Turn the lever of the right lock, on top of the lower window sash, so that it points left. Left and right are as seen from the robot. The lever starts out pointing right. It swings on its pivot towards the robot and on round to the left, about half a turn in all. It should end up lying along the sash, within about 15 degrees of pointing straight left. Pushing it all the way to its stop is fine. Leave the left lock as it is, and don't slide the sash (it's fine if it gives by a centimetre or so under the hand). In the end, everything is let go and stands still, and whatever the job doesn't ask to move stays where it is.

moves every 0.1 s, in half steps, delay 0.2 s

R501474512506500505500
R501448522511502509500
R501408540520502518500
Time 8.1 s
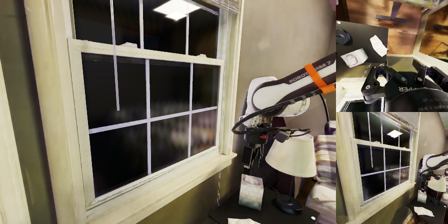C512 R579589391493599490430488430088e640481300

R507374552529504524500
R509354557533504528500
R511348558535502529500
R511348558534500531500
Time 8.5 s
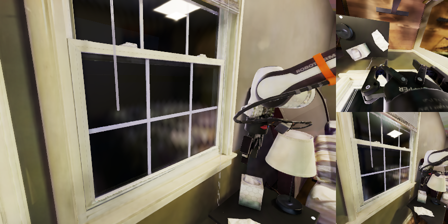C512 R578578397486599499429490430088e643481296

R507354558534500531500
R505356562532500530500
R502360563533500528500
R501360566533500528500
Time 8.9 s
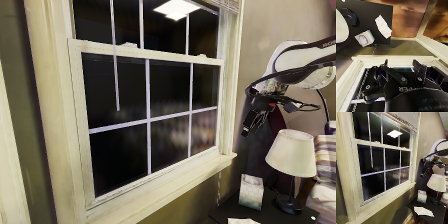C512 R579556406472594518429492430088e651482288

R498360567533500528500
R497360569533500528500
R494362570533500528500
R492362571533500528500
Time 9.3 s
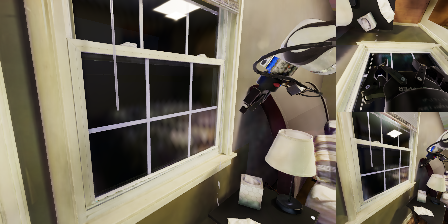C512 R579534416460585534428494431088e654483285

R488362574533500528500
R483364576533498528500
R481364579533498528500
R478368587534500527500
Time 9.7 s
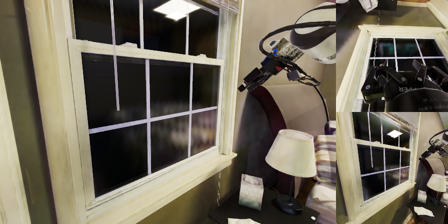C512 R579513426450571549427496431088e655483286

R475370594534500527500
R468374600533500524500
R463376604533500524500
R458380611536502523500
